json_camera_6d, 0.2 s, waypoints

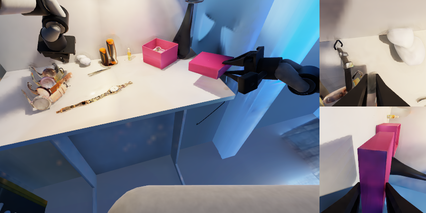R 210 -121 493, -70 -19 69, -27 -82 -50, 32. L -347 -172 581, -24 31 92, 96 -4 27, 11. Base. Camera 348, 0 -70 -72
{"right": {"position": [0.210, -0.121, 0.493], "rotation": [-0.661, 0.538, -0.523, -0.272, -0.821, -0.501], "gripper": 0.032}, "left": {"position": [-0.347, -0.172, 0.581], "rotation": [-0.121, -0.951, 0.285, 0.963, -0.042, 0.267], "gripper": 0.011}, "base": [0.000, 0.000, 0.000]}

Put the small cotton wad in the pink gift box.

{"right": {"position": [0.210, -0.121, 0.494], "rotation": [-0.662, 0.537, -0.523, -0.272, -0.822, -0.501], "gripper": 0.030}, "left": {"position": [-0.345, -0.174, 0.578], "rotation": [-0.109, -0.951, 0.291, 0.966, -0.032, 0.256], "gripper": 0.007}, "base": [0.000, 0.000, 0.000]}
